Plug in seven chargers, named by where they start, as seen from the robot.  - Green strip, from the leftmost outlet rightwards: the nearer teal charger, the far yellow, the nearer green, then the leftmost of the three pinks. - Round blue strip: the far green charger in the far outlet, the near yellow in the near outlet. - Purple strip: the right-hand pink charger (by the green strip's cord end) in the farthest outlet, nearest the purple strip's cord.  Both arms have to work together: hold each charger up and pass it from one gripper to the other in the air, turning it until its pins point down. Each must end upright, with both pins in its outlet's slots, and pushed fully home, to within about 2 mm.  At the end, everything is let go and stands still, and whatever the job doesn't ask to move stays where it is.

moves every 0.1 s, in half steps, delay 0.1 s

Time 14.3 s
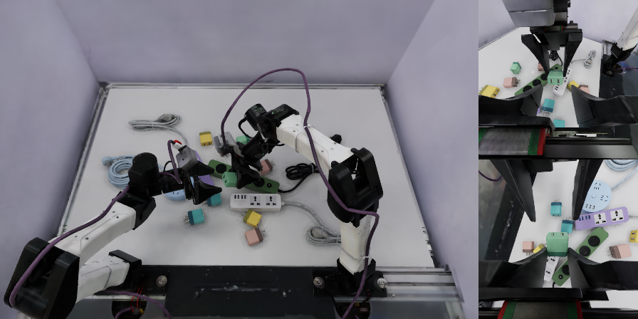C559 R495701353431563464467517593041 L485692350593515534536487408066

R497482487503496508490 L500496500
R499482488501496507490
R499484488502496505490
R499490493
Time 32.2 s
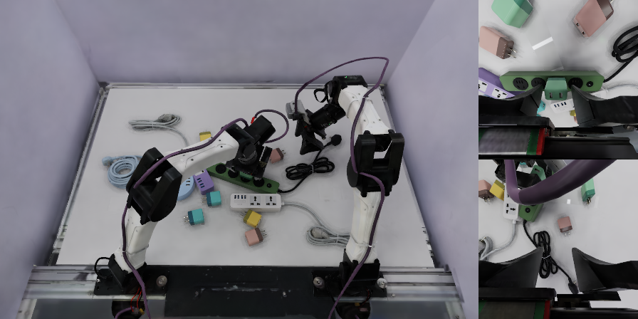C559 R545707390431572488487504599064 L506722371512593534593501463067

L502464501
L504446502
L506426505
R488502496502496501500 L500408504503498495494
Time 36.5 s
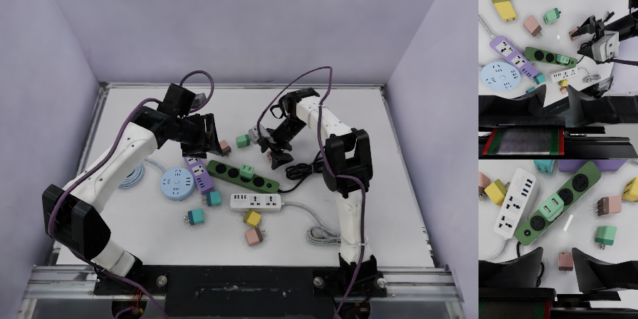C559 R521719382441575470455500589064 L481685367546581537588454491051

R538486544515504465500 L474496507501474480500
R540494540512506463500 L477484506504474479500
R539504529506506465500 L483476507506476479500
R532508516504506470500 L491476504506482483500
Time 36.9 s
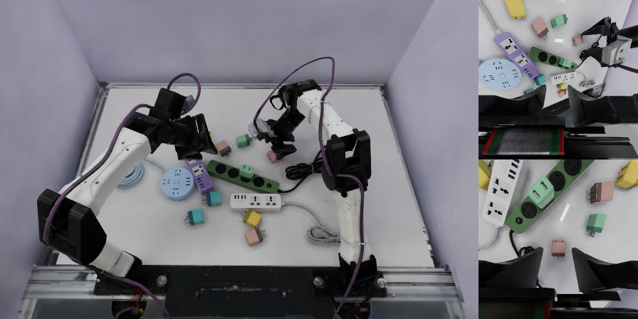C559 R524716388449583478455496589064 L478688368546579540586449502051

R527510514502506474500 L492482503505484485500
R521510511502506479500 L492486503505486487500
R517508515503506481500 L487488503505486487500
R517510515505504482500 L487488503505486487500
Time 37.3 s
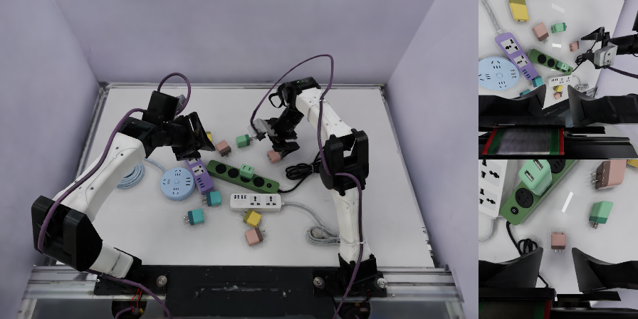C559 R529717391459589481456498590064 L476686369547575546582443509051

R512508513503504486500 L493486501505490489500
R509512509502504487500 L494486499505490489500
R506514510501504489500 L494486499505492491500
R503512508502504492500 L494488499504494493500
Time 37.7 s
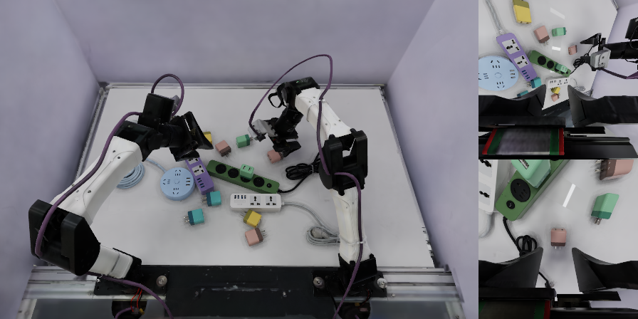C559 R531718392463591483456499590064 L475686370548573549579440514051

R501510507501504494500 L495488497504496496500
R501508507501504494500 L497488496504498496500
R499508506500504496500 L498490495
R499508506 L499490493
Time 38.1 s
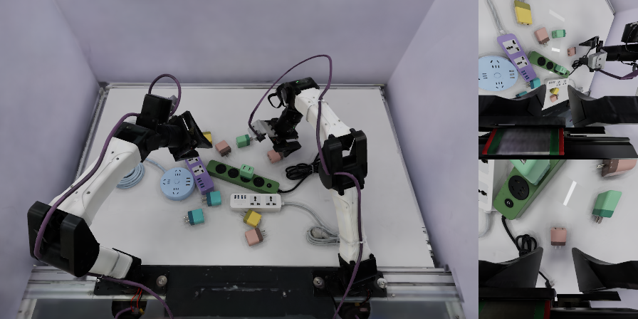C559 R531718393465592483456500590064 L474686371548572550577438515051

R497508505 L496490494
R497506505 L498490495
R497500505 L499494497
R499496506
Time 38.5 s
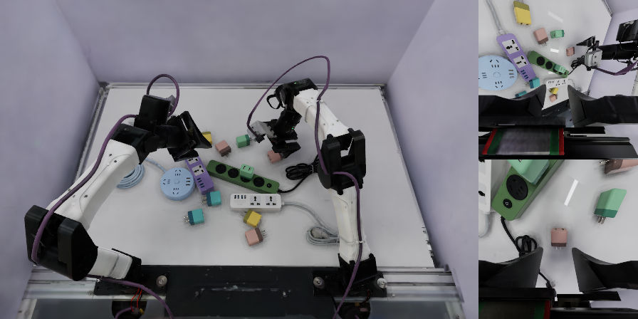C559 R531720392466592482457502590064 L474684370549571551576437514051

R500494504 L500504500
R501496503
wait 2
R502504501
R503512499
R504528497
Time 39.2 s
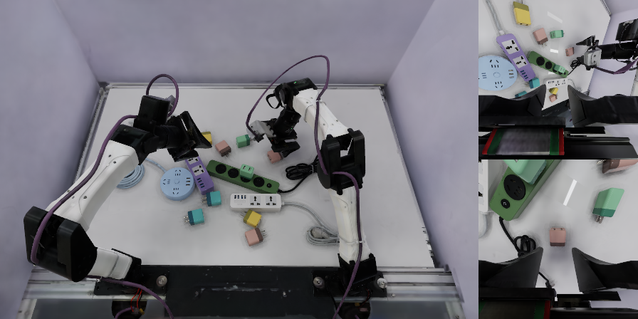C559 R531719393466593484458500591064 L474684370549571551576437514051

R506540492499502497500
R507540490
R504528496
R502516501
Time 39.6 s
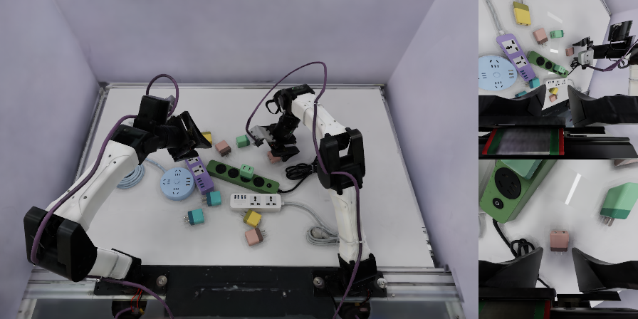C559 R531726392467593482458503591064 L474684370549571551576437514051

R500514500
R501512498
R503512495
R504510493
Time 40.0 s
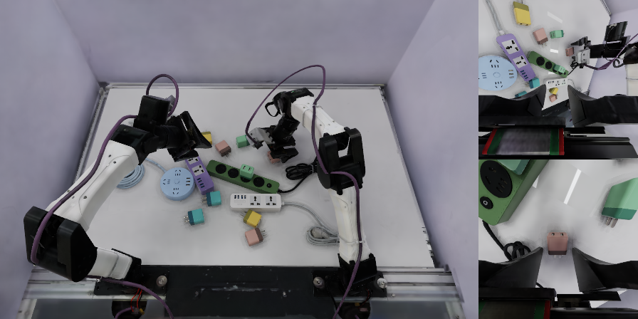C559 R531729393467593484458501591064 L474684370549571551576437514051

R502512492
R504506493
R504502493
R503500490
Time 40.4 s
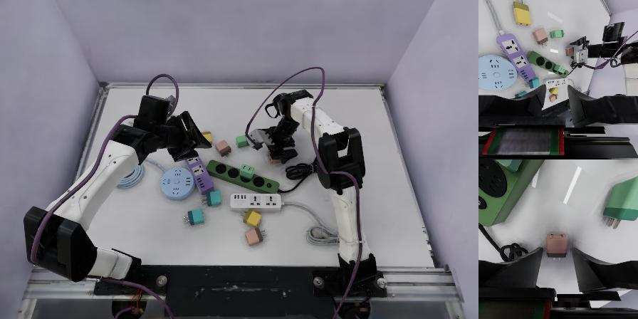C559 R531731394467593484458500591064 L474684370549571551576437514051

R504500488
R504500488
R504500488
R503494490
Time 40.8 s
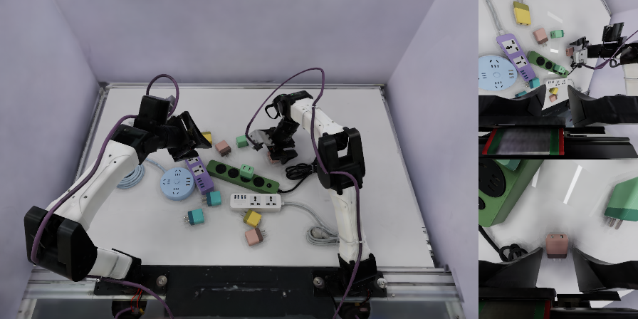C559 R531732393467593484458501591064 L474685370549571551576437514051

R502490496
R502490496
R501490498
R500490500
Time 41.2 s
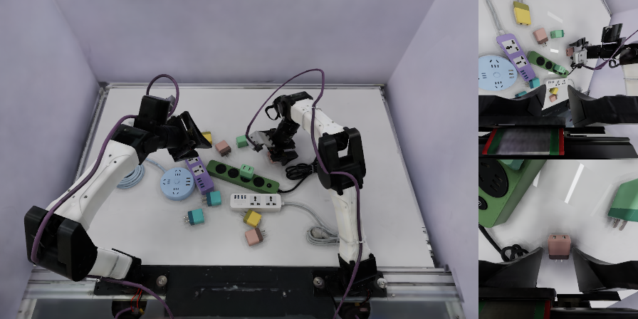C559 R531732392467593483458501591064 L474685370549571551576437514051

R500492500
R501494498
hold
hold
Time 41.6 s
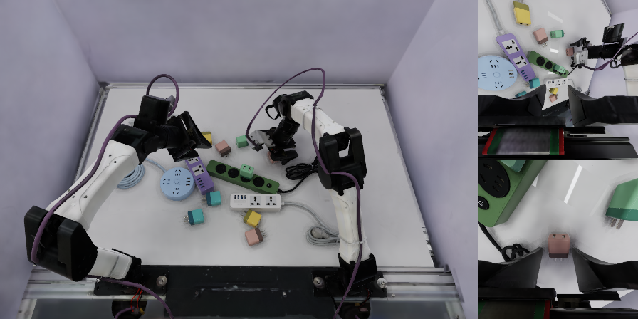C559 R531731393467593484458501591064 L474685370549571551576437514051

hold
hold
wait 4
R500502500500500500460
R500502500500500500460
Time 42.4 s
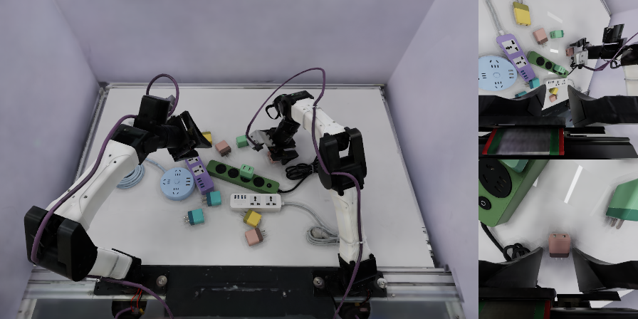C559 R531730392467593484458501591059 L474684370549571551576437514051

R500502500500500500460
R499502502500500500460
R499502502500500500460
R499502502500500500460
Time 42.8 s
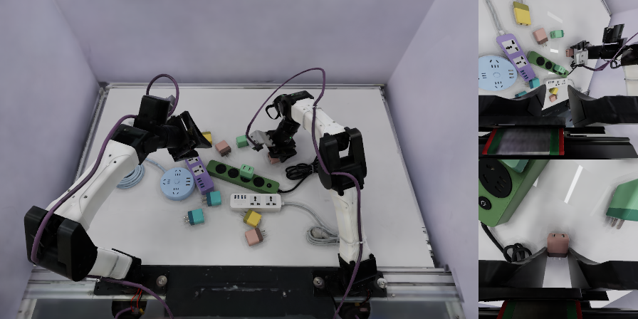C559 R531731392467593484458501591042 L474684370549571551576437514051

R500488500 L501506503501496498500
R500476500 L504512506500494496500
R500446500 L508520511499488493500
R496416503 L510530516501484489500
R495416506 L508532515500486491500
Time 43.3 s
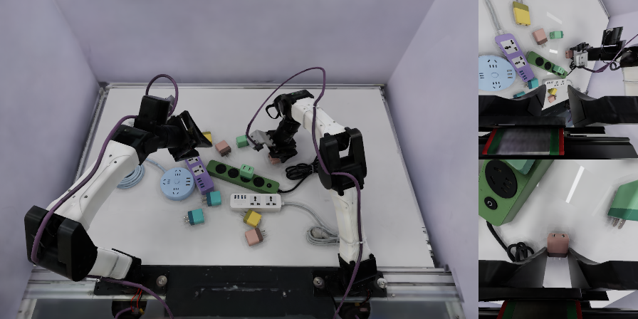C559 R532728392467593483458502591042 L474685371549570552574435517051

R482416495498500508490 L508526515504486493500
R472422479491500513490 L507518517505486494500
R467428477490500515490 L506518514504488496500
R444440469485502526490 L504514511504492497500
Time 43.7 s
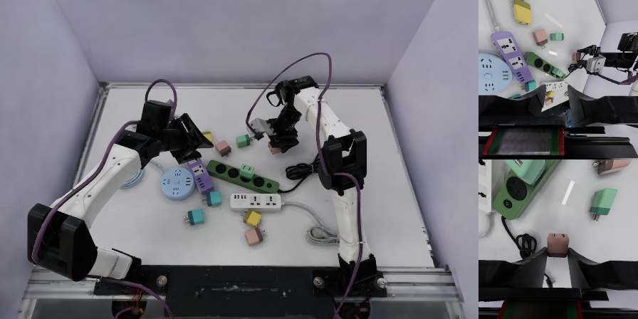C559 R530714393465593486459498591042 L475688372549569554570432522051

R429458459479502532490 L503510508504494500500
R424470459478502534490 L504510506
R412474462477504540490 L503512504
R404474465479504546490 L502512501
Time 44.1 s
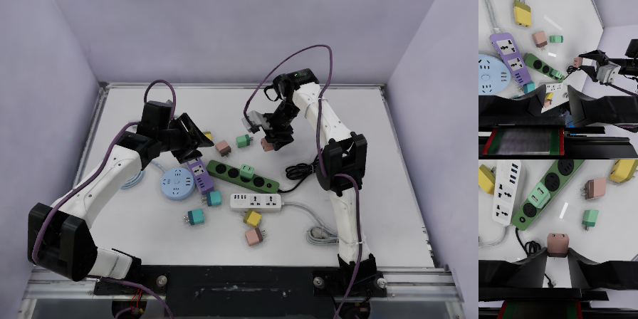C559 R524707390457588482459498591042 L475688373549567555569431523051

R410474470480504544490 L500512500
R403472471483504547490 L499506502
R398462471484506550490
R405462475487506547490
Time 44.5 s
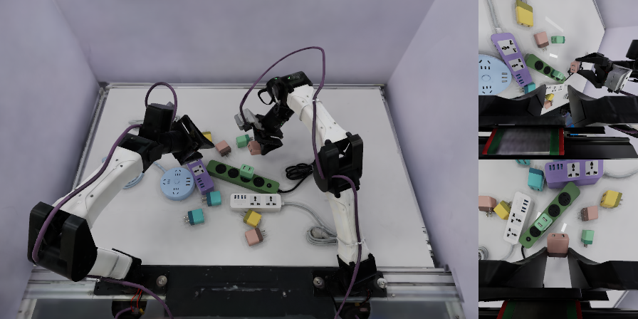C559 R512706384442577474462502592042 L475690373547568556569432523051

R400454476488506550490
R398452480491504554490
R403454483490504551490
R411460486492504547490
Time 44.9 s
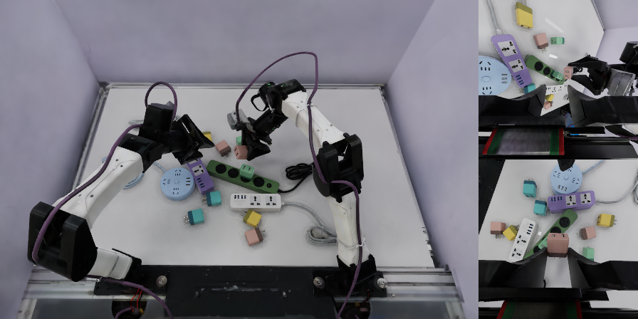C559 R501704378430565471464504593042 L475690373547567557569432523051

R421462492494504544490
R431464494495502540490
R440464499499502538490
R445462502501500534490
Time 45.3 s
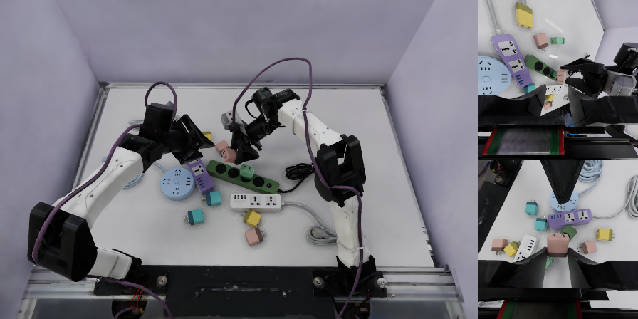C559 R492703375421553470467504594042 L475690373547567557569432523051

R453464501501498530490
R457464501502498528490
R461468498500498527490
R464472495499498524490
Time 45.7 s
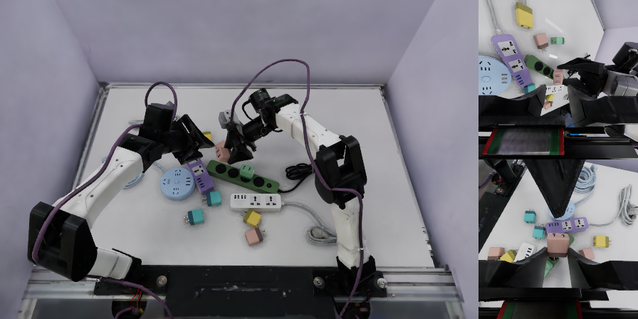C559 R488703375417547471468503595042 L475690373547567557569432523051

R463468497501496525490
R469466500503496521490
R476466499504496520490
R480468499504496518490
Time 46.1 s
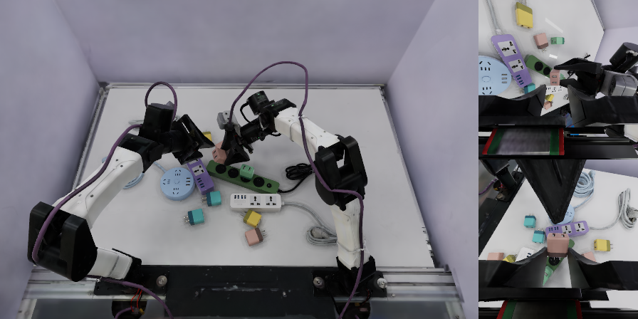C559 R485703374415543471469504595042 L475690373547567557569432523051

R485470499505494516490
R485470499504494515490
R485472499504494515490
R486474502504494513490
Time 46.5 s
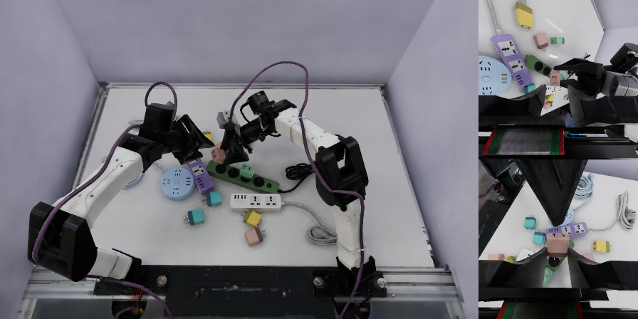C559 R485702374414541471469503595042 L475690373547567557569432523051

R487478503504496511490
R492484503504498506490
R496488504
R498492504
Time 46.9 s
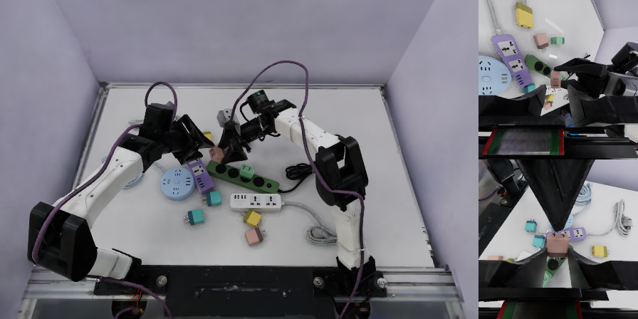C559 R483700374412537469467501594042 L475690373547567557569432523051

R500494504
hold
hold
hold
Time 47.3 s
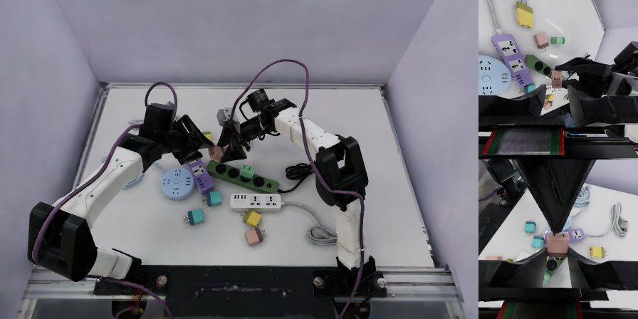C559 R483699374412537470467500594042 L475690373547568557570432523051

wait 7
L504504502
L509510505501502498500
L518518509
L522524514500502496500
L524526519
L519526521
